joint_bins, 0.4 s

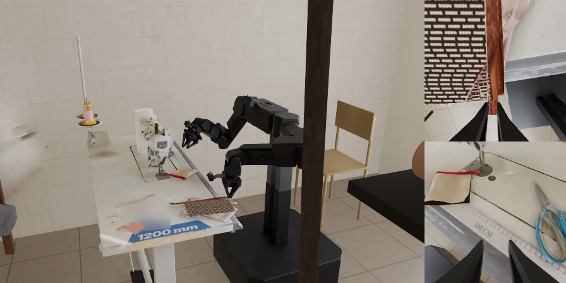R joints -7 41 3 -132 -52 -1 69, 480 -214 71, 69 45 -58, 55 -84 0, 30. L joints 94 -72 -105 120 93 37 -72, 461 339 38, 8 -2 -100, -19 -98 0, 11. Torso joints 160. Base. Camera 1058 1638 805, -35 -87 -34, -93 37 0

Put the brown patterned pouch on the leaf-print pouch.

128 128 128 128 128 128 128 76 125 126 125 129 124 126 135 0 128 128 128 128
